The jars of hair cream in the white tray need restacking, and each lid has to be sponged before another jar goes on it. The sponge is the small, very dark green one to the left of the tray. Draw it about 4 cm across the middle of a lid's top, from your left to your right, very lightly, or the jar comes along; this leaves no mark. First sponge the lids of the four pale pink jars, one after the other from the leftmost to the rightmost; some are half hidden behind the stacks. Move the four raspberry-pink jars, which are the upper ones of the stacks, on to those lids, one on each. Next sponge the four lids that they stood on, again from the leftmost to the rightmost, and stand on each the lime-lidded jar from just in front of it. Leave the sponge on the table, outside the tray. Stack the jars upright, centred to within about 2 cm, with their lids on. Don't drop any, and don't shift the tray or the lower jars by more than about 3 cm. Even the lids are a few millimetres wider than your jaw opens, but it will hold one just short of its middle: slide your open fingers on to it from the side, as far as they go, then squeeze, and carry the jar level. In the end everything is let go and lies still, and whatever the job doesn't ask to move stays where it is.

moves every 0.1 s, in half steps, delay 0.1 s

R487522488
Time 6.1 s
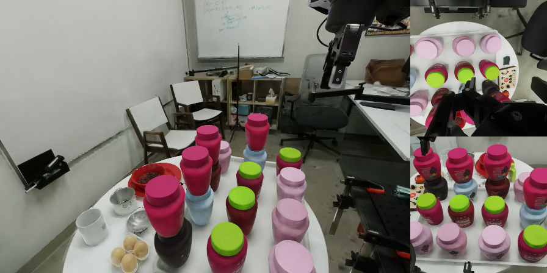C528 R560528348480596479463473411083e681444316

R475546473
R460566462503500499500
R450578453
R446580451504500495500
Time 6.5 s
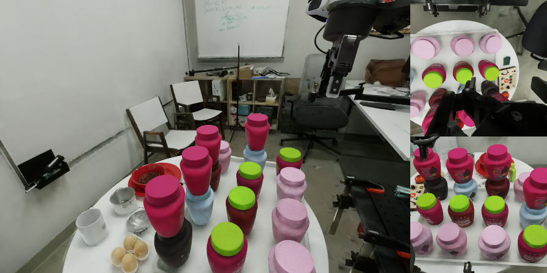C528 R556537344480596480464474410083e677442318

R443580455502500494500
R442578456502500494500
R442580458502502494500
R440580458504502493500
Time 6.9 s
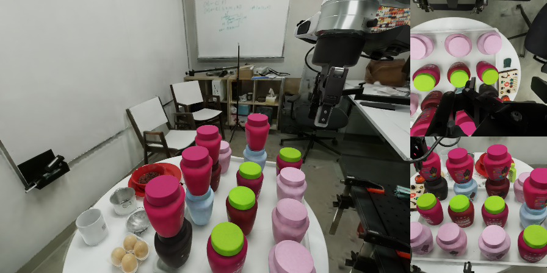C528 R549548338482597482465477409083e665437322

R440582458504502493500
R439580455504502493500
R436578457504502495500
R434578458502500494500
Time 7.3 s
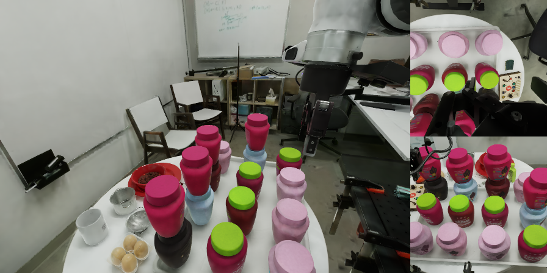C528 R544558333485598485465480408083e652433324

R432578457502500494500
R430580457502502494500
R430582457504502495500
R430582457504502495500
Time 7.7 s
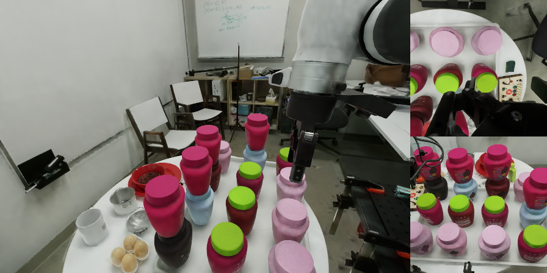C528 R537568327487598487466483408083e635432325

R430584457504502495500
R430584457502502494500
R430584457504502495500
R429584459504500495500
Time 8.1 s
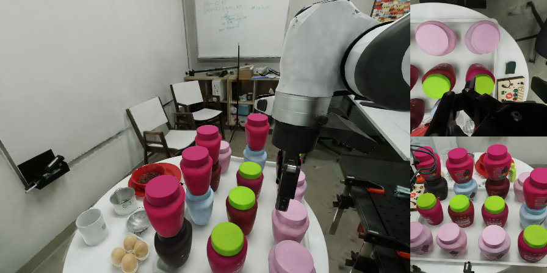C528 R529579321490599488466486407083e618435325

R431586459506500495500
R431586459506500495500
R431586459506500495500
R431586459506500495500
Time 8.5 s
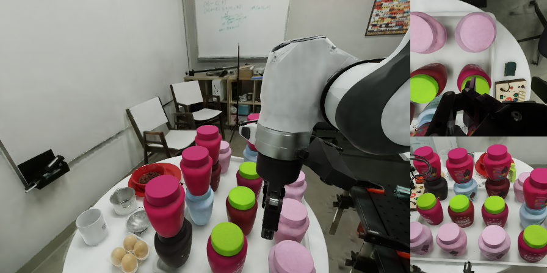C528 R521592314493599491466489407083e601442324

R431586461506500495500
R431586465508500496500
R431586467508500496500
R430586469507500498500
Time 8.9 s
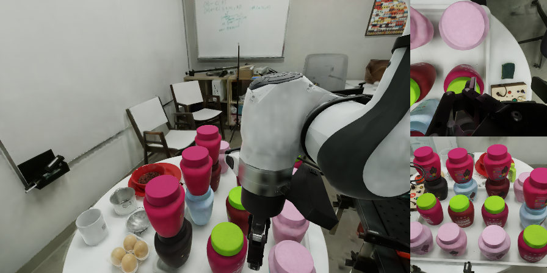C528 R515601309496600492467491406083e589449321

R431586467507500498500
R430588469509500499500
R430588469509500499500
R432590470509500497500
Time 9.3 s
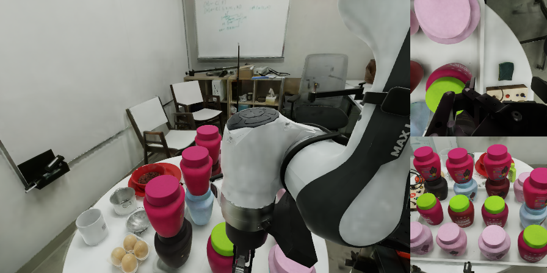C528 R507614302497600495467494406083e578460316

R434590469509500497500
R436592471509500497500
R440592472508500494500
R443592475508500494500
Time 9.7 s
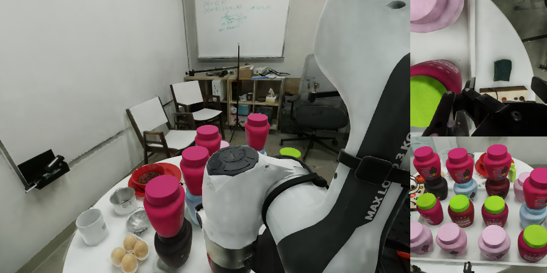C528 R501624298498600497468496405083e571470311

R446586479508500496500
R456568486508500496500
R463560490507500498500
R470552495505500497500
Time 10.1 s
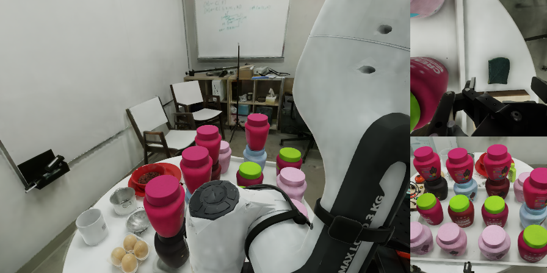C528 R496635294499600498468498405083e566481308

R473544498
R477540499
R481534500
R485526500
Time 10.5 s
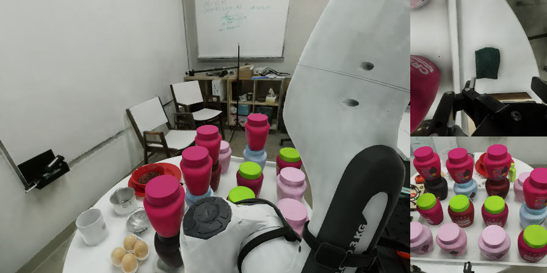C528 R493641293499600498468498405083e563487307

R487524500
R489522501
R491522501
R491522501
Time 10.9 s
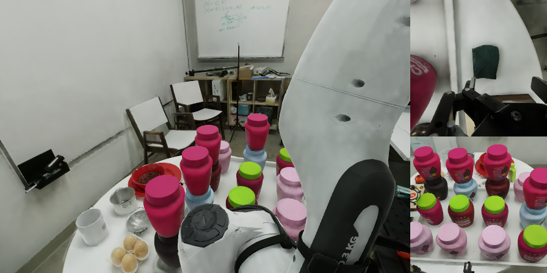C528 R493644293499600498468498405083e563490307

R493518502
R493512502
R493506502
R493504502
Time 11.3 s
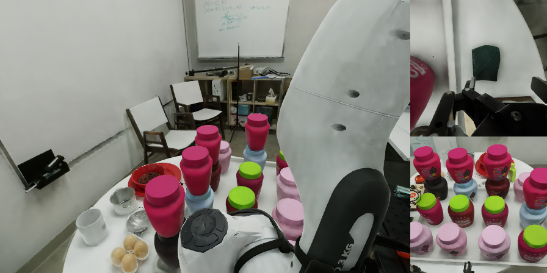C528 R493646293500600498468498405083e562491307

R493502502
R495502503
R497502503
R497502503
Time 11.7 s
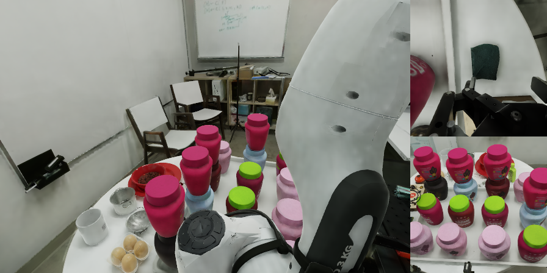C528 R492646293500600499468499405083e562492306

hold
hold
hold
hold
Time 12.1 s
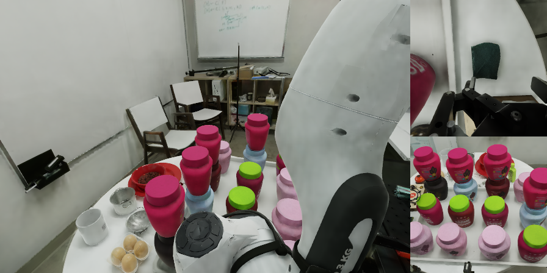C528 R491646293500600500468500405083e562492306

hold
R517500507500500500484
R533500515500500500484
R546506519500500500488
R552508523
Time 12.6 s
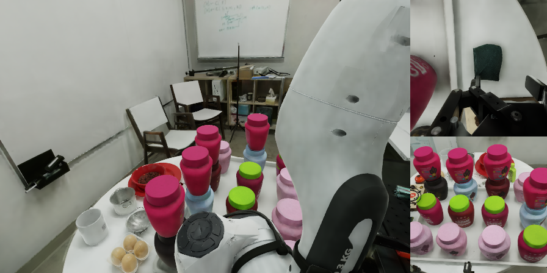C528 R495648295502600501468501405067e562492306

R541502517
R526506510
R515508507
R507510504
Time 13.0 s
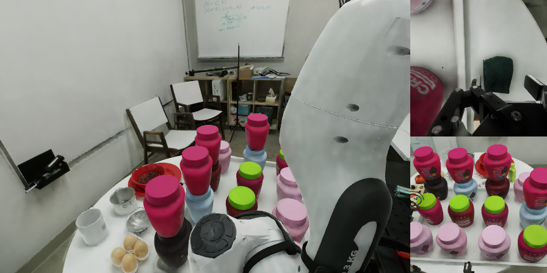C528 R499650296502600501468502405067e562493306

R505508504
R503512503
R501516503
R499518502
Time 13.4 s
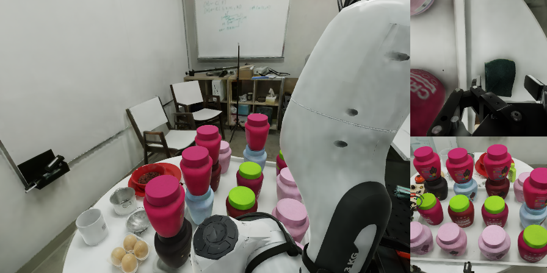C528 R500652297503600501468502405067e562494306

R497518501496500505500
R494518500496500505500
R492512499496500505500
R490508499496500505500
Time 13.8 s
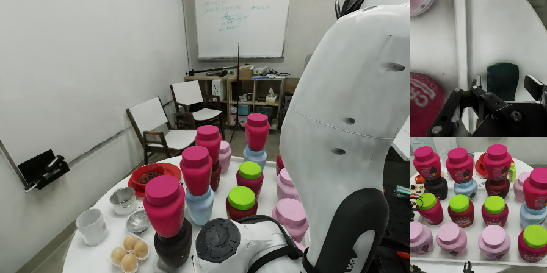C528 R500654297503600502468502405067e561495306

R490504499496500505500
R492502499496500505500
R492502498496500505500
R494502498496500505500
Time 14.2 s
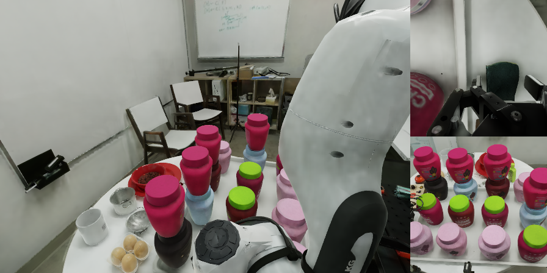C528 R500654297502600501468502405067e561496306

R496502499
hold
hold
R504500495
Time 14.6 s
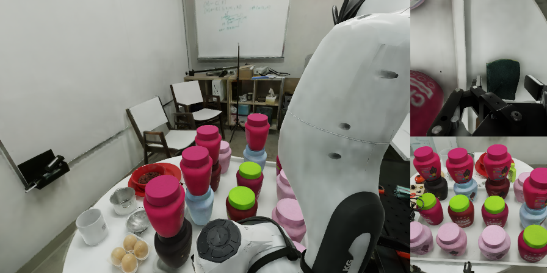C528 R499654297500600501467501406067e561496306

R504498495
R503498497
R504498499
R504498501
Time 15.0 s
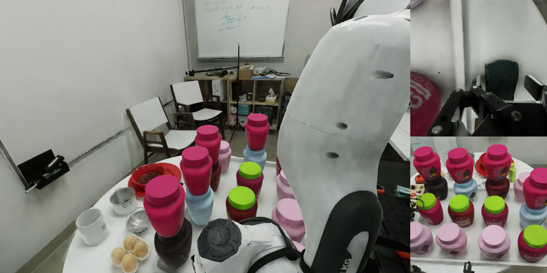C528 R499655296500600500468500405067e561496307

R504498501
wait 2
R500496500
R500496500
R500496500500500500460
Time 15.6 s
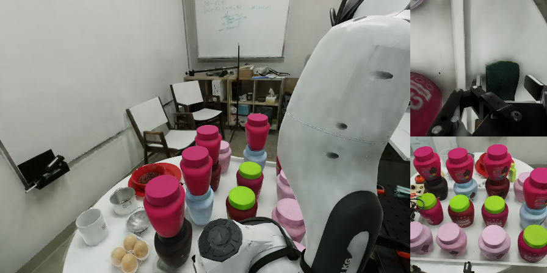C528 R499655297500600500468500405065e561496307

R500496500500500500460
R500496500500500500460
R500496500500500500460
R500496500500500500460
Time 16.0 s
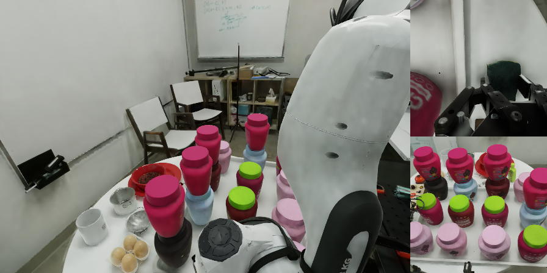C528 R499655297500600500468500405041e561496307

R500496500500500500460
R502498501500500500460
R502498501500500500460
hold
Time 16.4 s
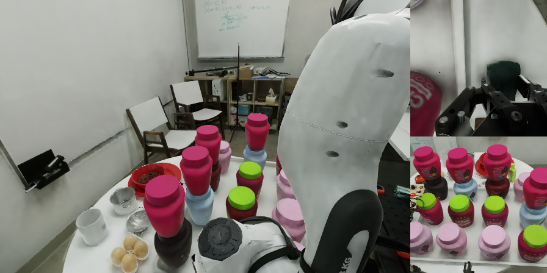C528 R499654297500600500468500405041e561495307

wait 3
R501474498
R503446497
R512420489
R523404482
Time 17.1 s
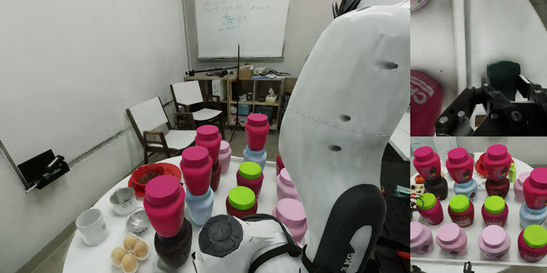C528 R499650296499600499468499405041e562491307

R541404471
R558410464
R572418464
R579422470
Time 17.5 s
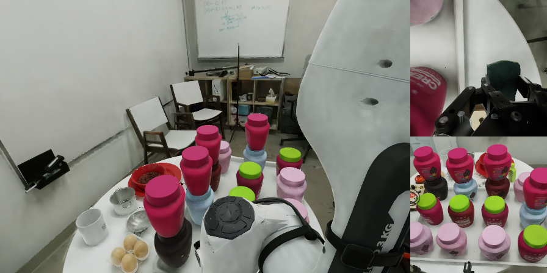C528 R503637292499600498470498405041e567480306

R579422489503504497490
R576420505503506499490
R570418524504506499490
R567418534504506499490
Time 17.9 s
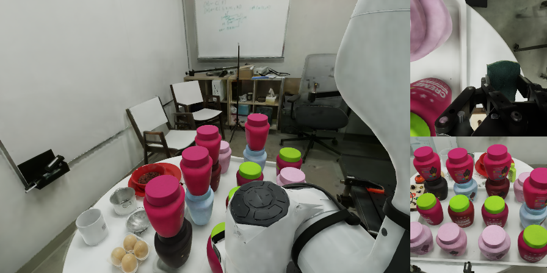C528 R514627290501600498470499405041e574468305

R564418542504506501490
R561420547504506501490
R559422550
R554424553
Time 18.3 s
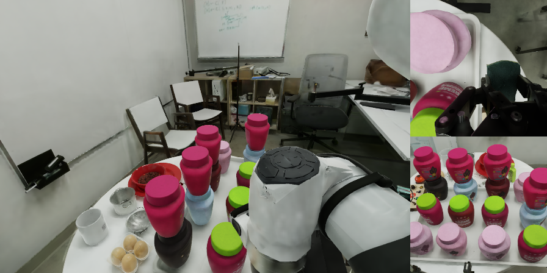C528 R523617296501600499468500405041e581458308

R541438542
R529452534
R516470522
R506484514
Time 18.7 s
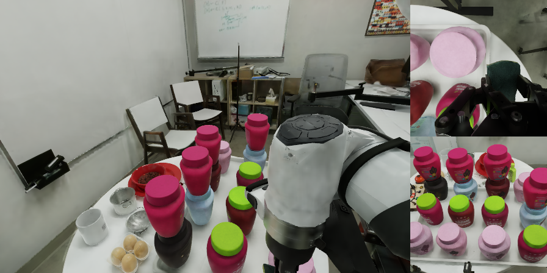C528 R529609301500600499467499406041e588451311

R497492510
R493498508
R491498508
R491498508
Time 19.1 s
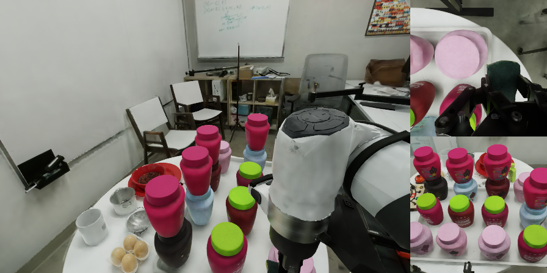C528 R530609301500600499467500406041e590450312

R492498506
R493498502
R494498498
R497500497
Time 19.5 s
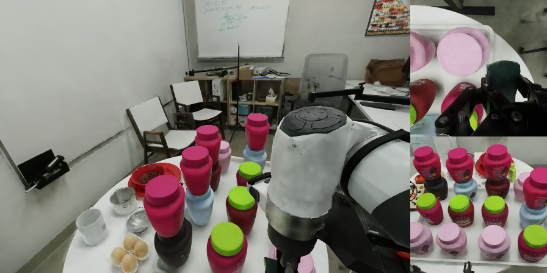C528 R528608302500600500468500405041e590449312

hold
hold
hold
hold
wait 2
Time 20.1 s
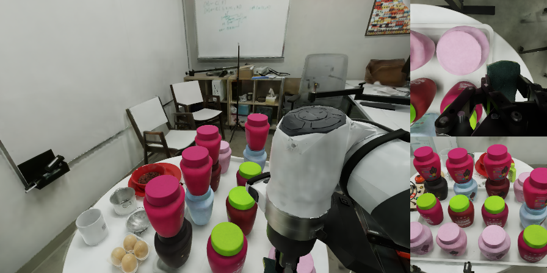C528 R528608302500600500468500405041e590449312

hold
hold
hold
hold
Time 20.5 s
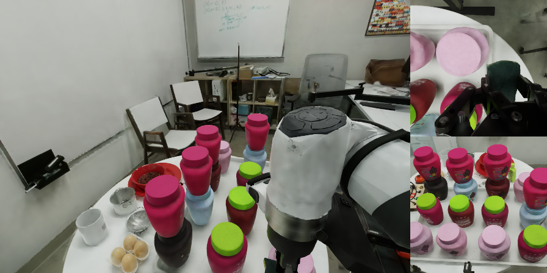C528 R529608302500600500467500405041e590449312

R512502510
R526502519
R545502531
R561500540
R548496534
R546496534496496505490
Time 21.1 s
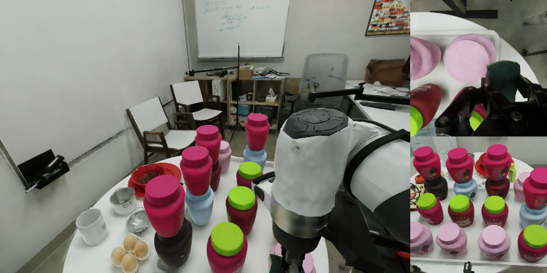C528 R535610306503600501466502406041e590449313

R540498532496496505490
R538500531496494505490
R531500522496494507490
R522504511496494507490
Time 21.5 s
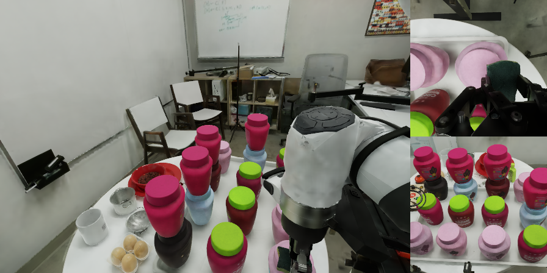C528 R540612311503600501466502406041e590448314

R515508505496494507490
R510510503496496505490
R508514502496496505490
R507520504496496505490
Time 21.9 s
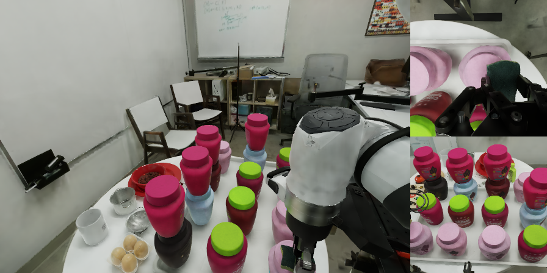C528 R542612311503600501466502406041e590449315

R505518504496496505490
R503520503496496505490
R501520503498496506490
R500516500498496506490
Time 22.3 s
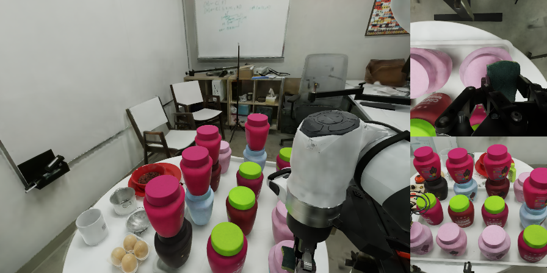C528 R542614311503600501466502406041e588450315

R500512500496496505490
R498508499496496505490
R496506499496496505490
R496506499496496505490
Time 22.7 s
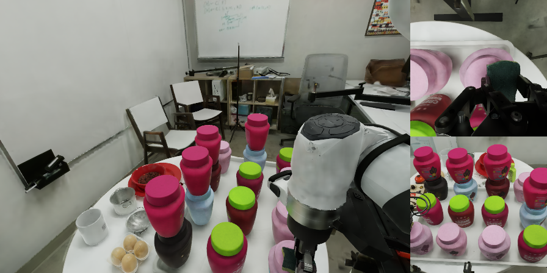C528 R543615311503600501466502406041e588451315

R496506499496496505490
R499506502497496503490
R501504503
hold
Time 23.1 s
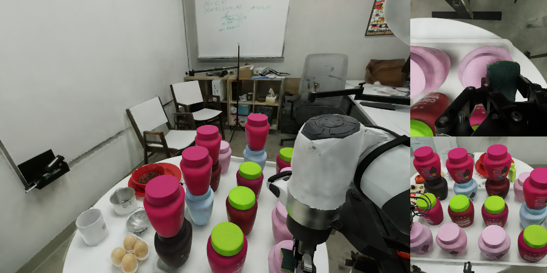C528 R542616312501600500468500405041e587451316

hold
R503498497
hold
hold
